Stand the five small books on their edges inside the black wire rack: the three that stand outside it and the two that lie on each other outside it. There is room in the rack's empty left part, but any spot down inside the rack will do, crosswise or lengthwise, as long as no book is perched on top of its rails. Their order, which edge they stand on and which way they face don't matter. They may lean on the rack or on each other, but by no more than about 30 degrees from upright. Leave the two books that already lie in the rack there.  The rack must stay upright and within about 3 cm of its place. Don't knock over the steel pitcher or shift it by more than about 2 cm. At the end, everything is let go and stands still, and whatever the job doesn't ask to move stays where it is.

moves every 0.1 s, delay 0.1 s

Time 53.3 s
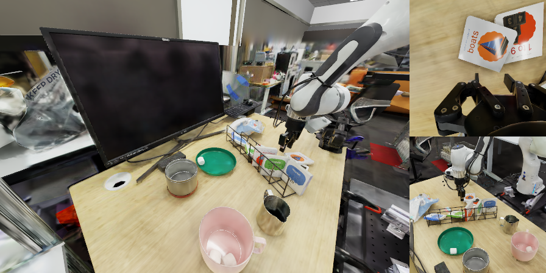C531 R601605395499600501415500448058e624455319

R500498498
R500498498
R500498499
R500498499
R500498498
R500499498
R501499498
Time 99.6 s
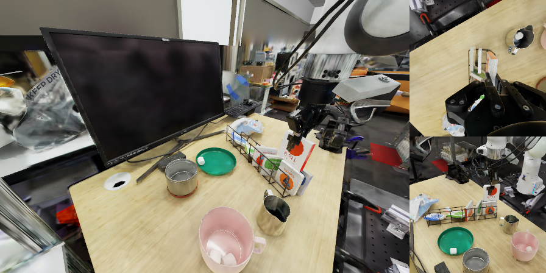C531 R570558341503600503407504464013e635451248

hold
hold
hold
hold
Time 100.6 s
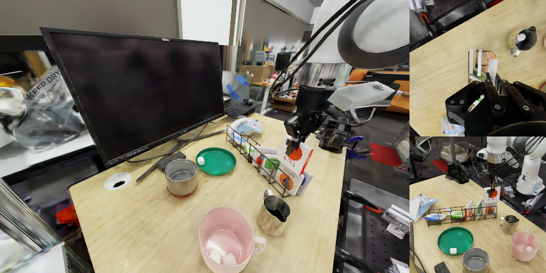C531 R570563340506600502407506463013e633451250

R500545503
R500544503
R499541503
R499533502e496490538
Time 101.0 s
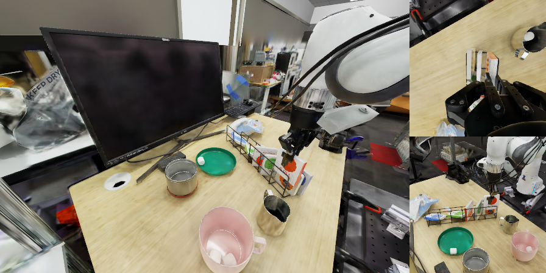C531 R570576340506600503407507463013e629448258

R499528502e498491536
R499524502
R499522501
R500520501
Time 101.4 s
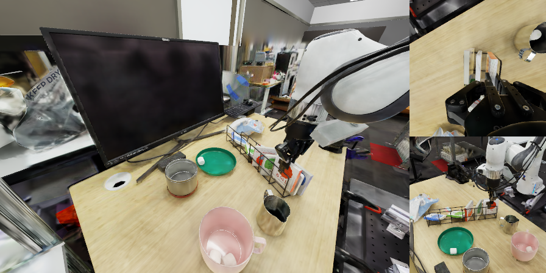C531 R570583340506600502407506463013e628446267

R501517501
R502515501
R503514501
R505513502
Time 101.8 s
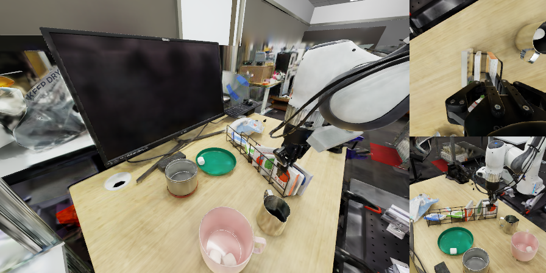C531 R569587340505600502407506463013e627446272

R506512502
R506510502
R505508501
R504506501
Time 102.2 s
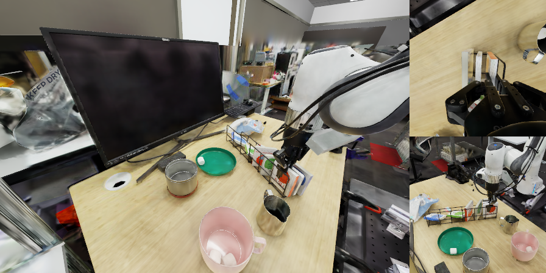C531 R570588341505600501407505463013e627445274

R503505501
R503505501
R503505501
R503504501
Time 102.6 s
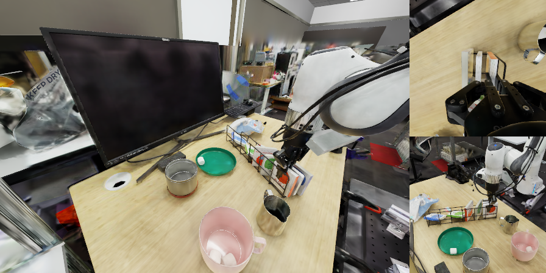C531 R570589341505600502407505464013e627445275

R503503500
hold
hold
hold
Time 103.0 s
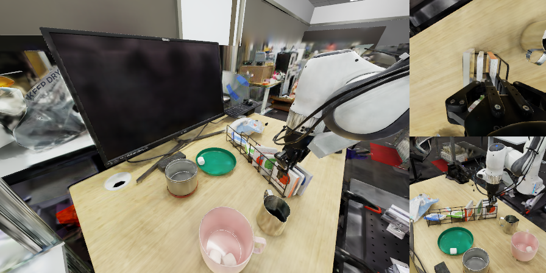C531 R571590341504600503407505464013e627445275

hold
hold
R500500500500500500514
R500500499500500500508
R500497500500500500508
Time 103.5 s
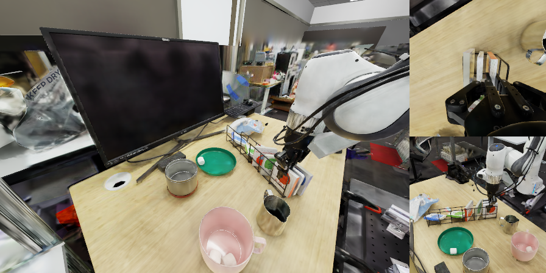C531 R571590341504600503407505464017e627445275

R499494500
R499481500
R499468500
R500459500
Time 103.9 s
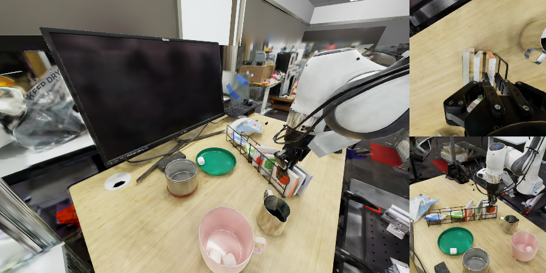C531 R571588341504600503407505465021e628445272

R499455500
R499457499499499501500
R500462497
R501466496498498503515
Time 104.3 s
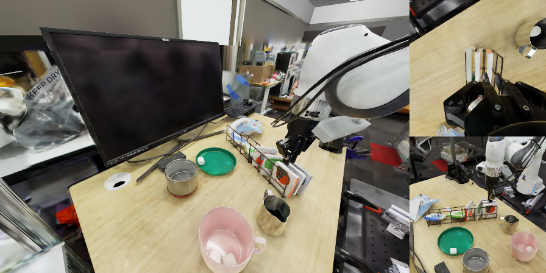C531 R570577342504600504406505465021e631446263

R501468495497498503515
R500469494497498504540
R499469493496498504540
R499476493497498503540
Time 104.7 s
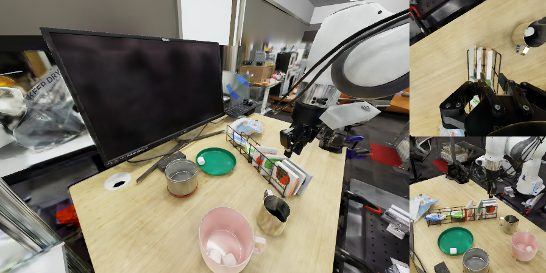C531 R571570343502600503406503465043e633448257

R498483493497498503540
R498489492497498502537
R498492492496498502528
R498493492496498502519
